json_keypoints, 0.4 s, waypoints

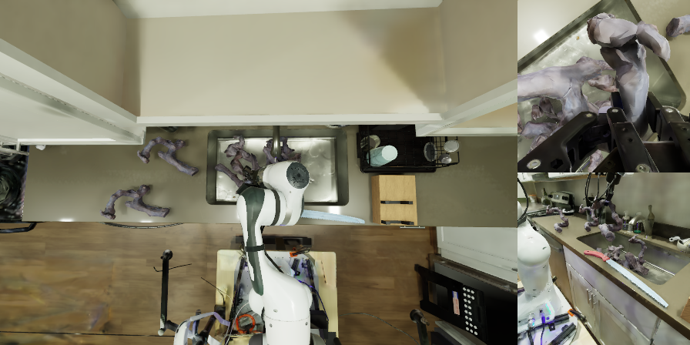R 470 140 268, 0 44 -90, 54 76 37, 26. Camera 420 54 1150, 9 6 -99, 5 -100 -6
{"arm": {"points": [470.4, 86.9, 376.1, 457.6, 122.0, 259.8, 482.5, 157.0, 276.8]}}

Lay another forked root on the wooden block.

{"arm": {"points": [453.1, 15.3, 384.5, 453.4, 55.4, 271.0, 466.4, 69.1, 277.6]}}
